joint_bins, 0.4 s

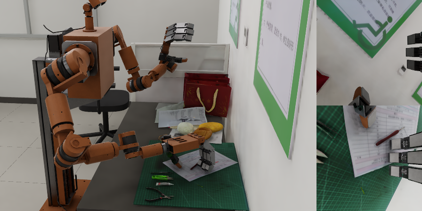R joints 120 -50 -145 -95 -74 16 110, 494 -249 17, -2 -5 -100, -93 38 1, 66, tips -134 -47 136, -168 -121 128, -145 -151 129, -120 -176 116. L joints -113 -96 -158 96 -127 -122 -66, 460 401 409, 93 2 -38, 38 -2 92, 121, tips -131 38 143, -217 178 106, -191 209 105, -162 233 93. Camera 517 -1776 866, -10 93 -34, 99 10 0

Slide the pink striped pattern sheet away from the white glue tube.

124 133 144 117 171 118 86 144 129 128 128 128 128 128 128 128 128 128 128 128 128 128 128 128 128 128 128 255 128 128 128 128 128 128 128 128 128 128 128 128
